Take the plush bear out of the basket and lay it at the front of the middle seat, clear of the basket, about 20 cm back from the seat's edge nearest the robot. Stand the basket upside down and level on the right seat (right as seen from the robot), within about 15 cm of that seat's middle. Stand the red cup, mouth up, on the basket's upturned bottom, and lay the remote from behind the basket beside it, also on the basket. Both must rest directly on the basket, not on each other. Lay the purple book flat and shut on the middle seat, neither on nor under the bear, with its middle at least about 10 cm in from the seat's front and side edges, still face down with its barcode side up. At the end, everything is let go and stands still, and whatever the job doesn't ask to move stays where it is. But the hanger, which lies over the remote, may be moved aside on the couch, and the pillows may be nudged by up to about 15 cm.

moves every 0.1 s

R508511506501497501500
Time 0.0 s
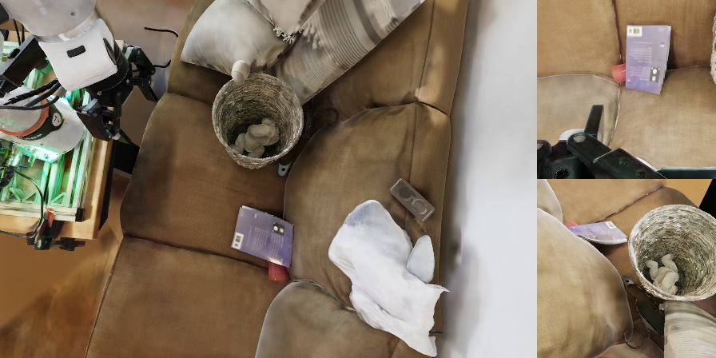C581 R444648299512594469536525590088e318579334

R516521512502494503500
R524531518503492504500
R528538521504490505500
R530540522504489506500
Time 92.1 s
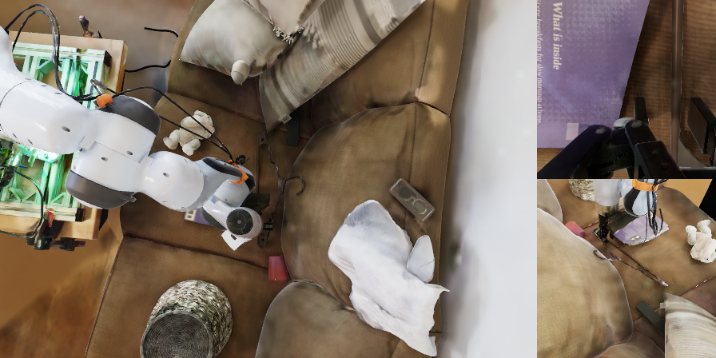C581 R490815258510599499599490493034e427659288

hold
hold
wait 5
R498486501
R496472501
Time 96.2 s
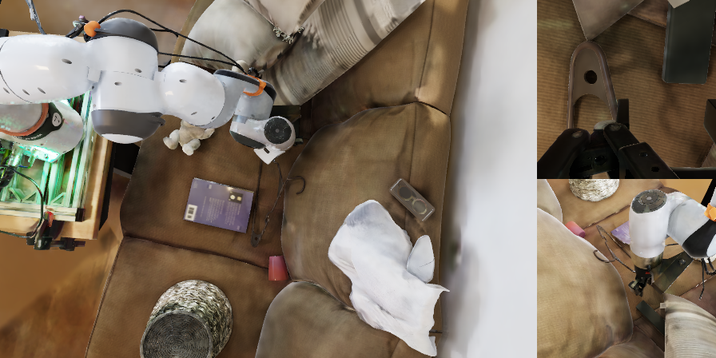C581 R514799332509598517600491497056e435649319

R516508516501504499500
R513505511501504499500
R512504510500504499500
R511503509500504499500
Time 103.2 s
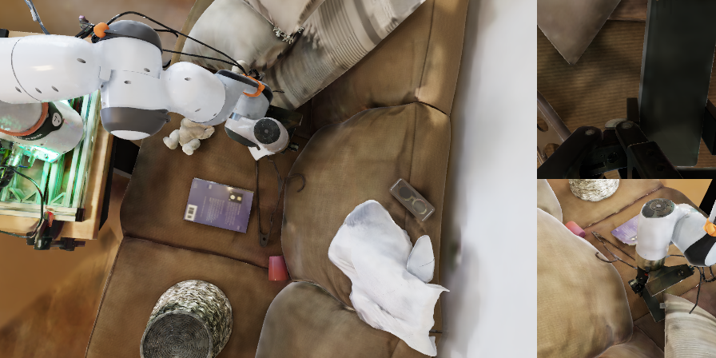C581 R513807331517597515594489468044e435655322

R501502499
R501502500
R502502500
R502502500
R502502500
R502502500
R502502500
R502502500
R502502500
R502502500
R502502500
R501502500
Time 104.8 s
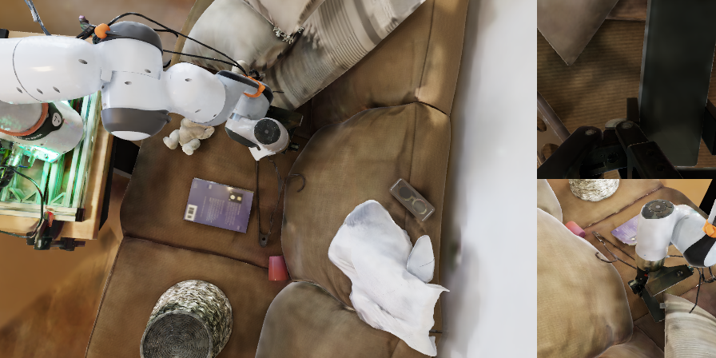C581 R513807331517597515594488469044e435656322

hold
hold
R495497487
R490495473499501501490
R483484457499503501490
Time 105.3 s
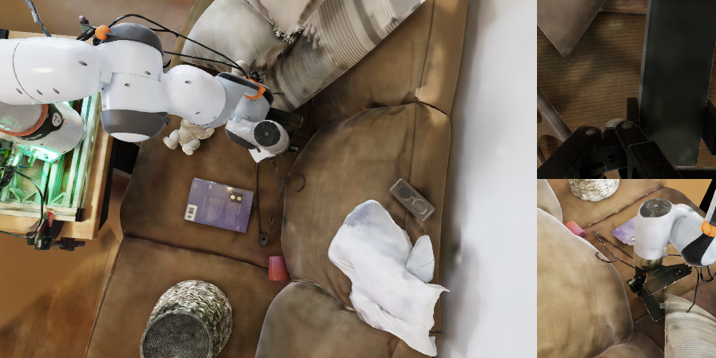C581 R513807328517597514594488468044e435655320

R475472447499505501490
R471450451499507501490
R469431461500508501490
R468417472500509501490
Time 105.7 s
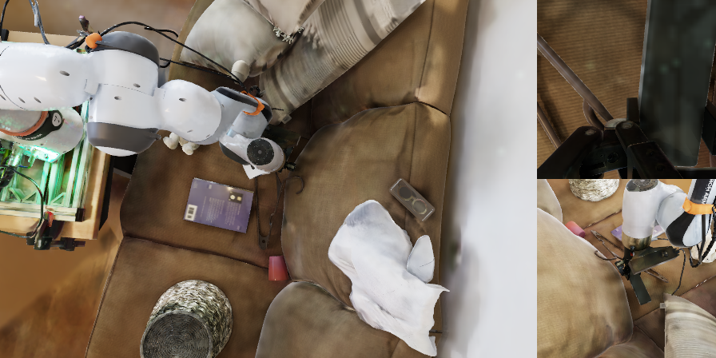C581 R510799312519598512592487463044e434646312

R471432486500507501490
R468430487500508502490
R465433481500511502490
R463430471499514502490
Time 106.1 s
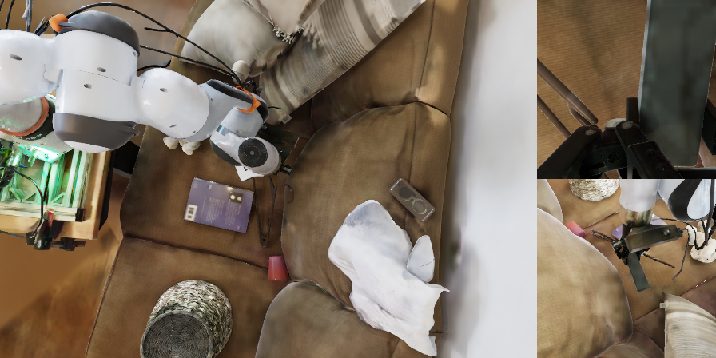C581 R506782306519598510589487457044e431629309

R462429458498516502490
R467445467499513501490
R466447465499514501490
R465450460500517502490
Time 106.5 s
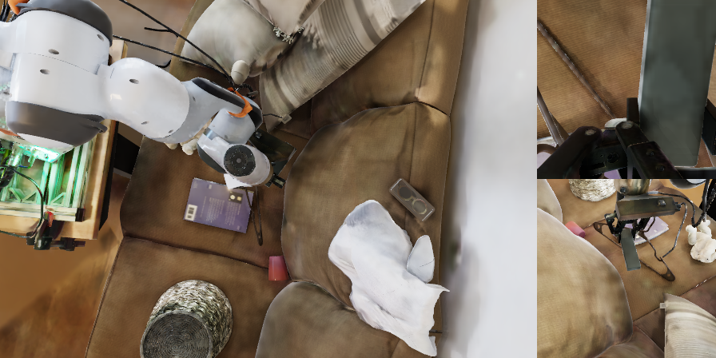C581 R501768294520598506584486447044e425615307

R464448451499519502490
R464446444500521502490
R464444443500521501490
R464444443501522501490
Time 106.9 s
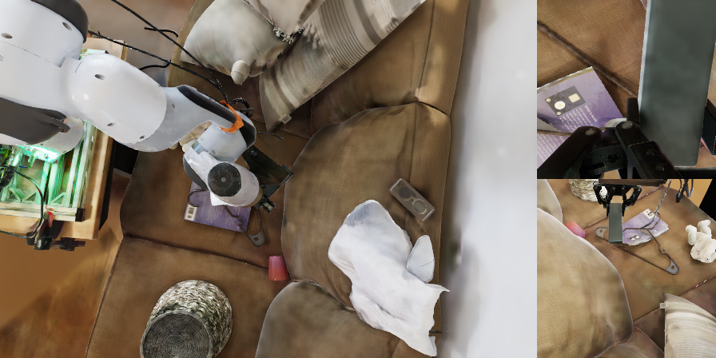C581 R494756275520598499574484434044e419606306

R464445445501522501490
R465446446501522501490
R466447447500522500490
R469453455500519500490
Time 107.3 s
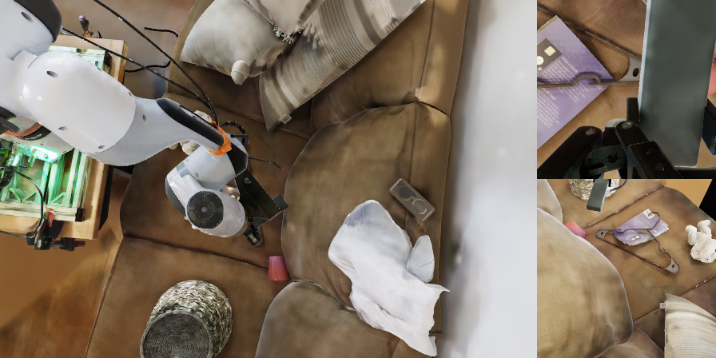C581 R486742255519598494559484421044e412597304

R471460463500516500490
R474466469501514500490
R480475482501511500490
R479478481501510500490
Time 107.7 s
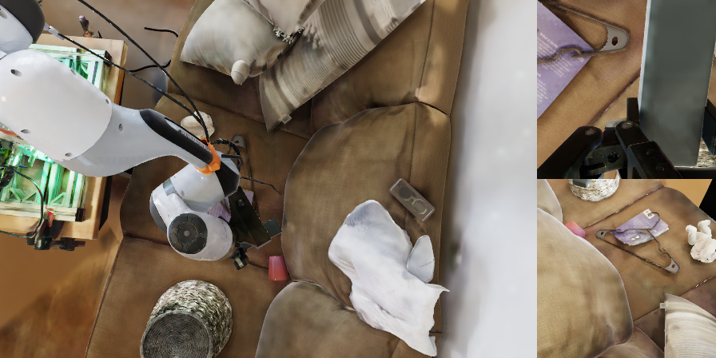C581 R481735242518598491549483415044e408593303

R478478478500510500490
R475477472500511500490
R479480480500509500490
R478480479501509500490
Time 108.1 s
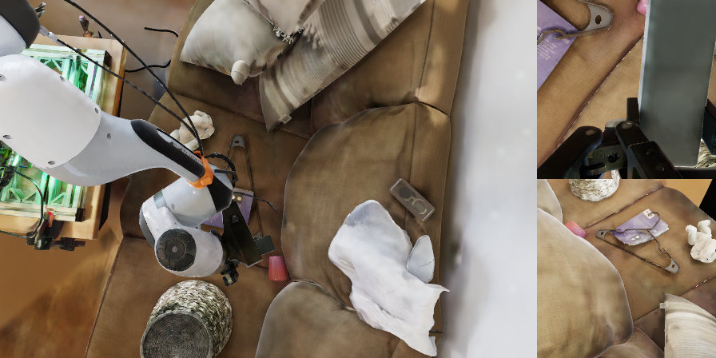C581 R476731233516598488542482411044e406592302

R477481476501509499490
R474481470501510499490
R472482465501510499490
R471483464501510499490
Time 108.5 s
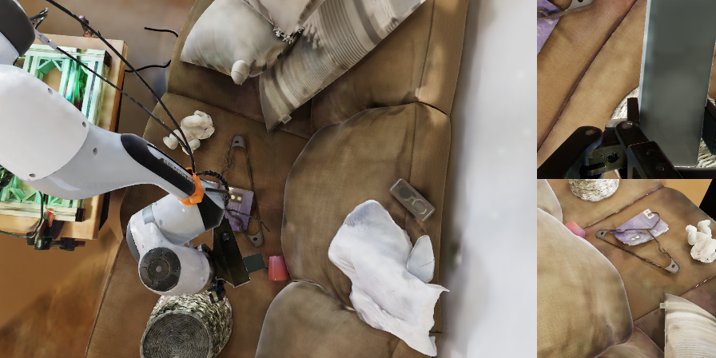C581 R468729223515598486535482408044e404592300

R472484463501510499490
R482486475501507499490
R482488475501506498490
R481490473500506498490
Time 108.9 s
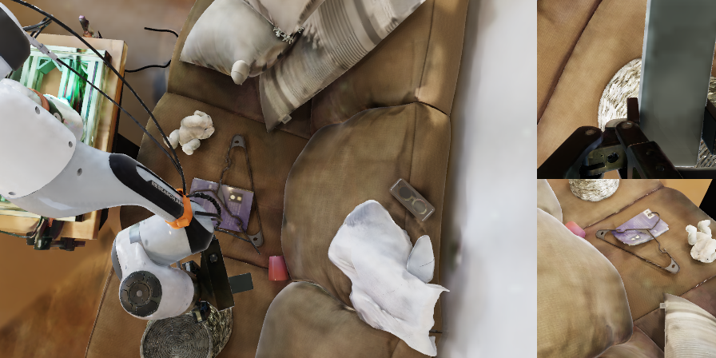C581 R461727213513598485528481406044e402591297

R476492468500506499490
R481493473500505499490
R480495471501505499490
R479498469500505499490
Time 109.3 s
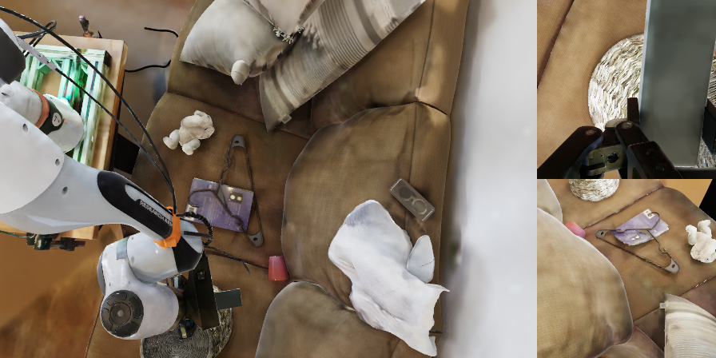C581 R454726205512598483523481405044e401591293

R476500464500505499490
R481500470500505498490
R481501468500505498490
R481501467500505498490
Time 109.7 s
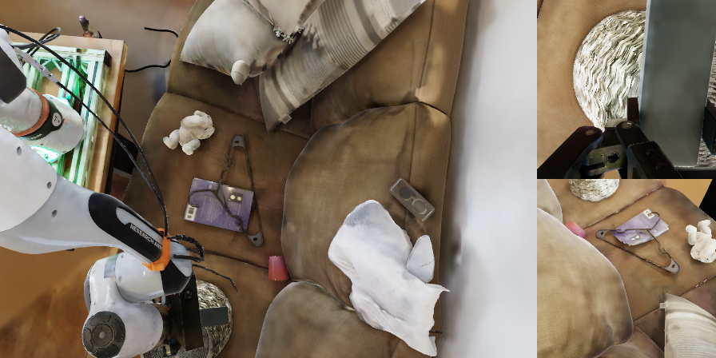C581 R446727195511598482519480404044e400593289

R479501463500506498490
R484501470501505498490
R482501468500505498490
R481501466500505498490
